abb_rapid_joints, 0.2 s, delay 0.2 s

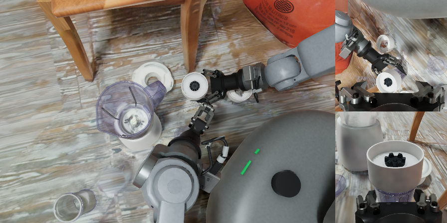R joints -27 50 -65 72 47 12 12, 448 -92 66, 62 53 -58, 71 -70 11, 69. L joints 29 -41 32 -111 49 -25 46, 364 9 273, 14 -58 -80, -9 80 -59, 97. Camera 345 157 1007, 12 -15 -98, -77 -64 0
T_ROB_R: MoveAbsJ [-27.5,49.8,-64.8,71.7,46.9,12.5,11.6], vmax, fine, tool0;
T_ROB_R: g_MoveTo 69.2;
T_ROB_L: MoveAbsJ [29.0,-41.0,31.9,-110.5,48.8,-24.9,45.7], vmax, fine, tool0;
T_ROB_L: g_MoveTo 96.6;

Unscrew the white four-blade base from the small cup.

T_ROB_R: MoveAbsJ [-22.3,44.2,-69.1,86.7,33.4,-8.8,15.6], vmax, fine, tool0;
T_ROB_R: g_MoveTo 28.4;
T_ROB_L: MoveAbsJ [24.5,-45.5,37.9,-106.2,70.7,-39.5,35.9], vmax, fine, tool0;
